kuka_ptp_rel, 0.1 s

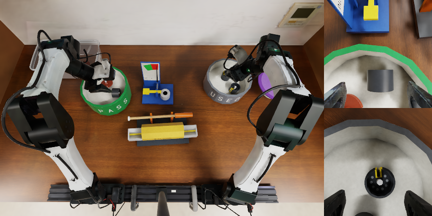R joints -14 125 104 -47 -22 -50, 512 -313 118, 43 28 -86, 64 -77 7, 62. L joints 9 122 108 -78 34 101, 416 224 156, 6 -57 -82, -100 0 -7, 62. Camera 43 1 785, 39 1 -92, 1 -100 0

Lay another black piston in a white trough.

R: PTP_REL {A1 0.01, A2 0.42, A3 0.13, A4 0.08, A5 -0.17, A6 -0.11}
R: GRIP(62.7)
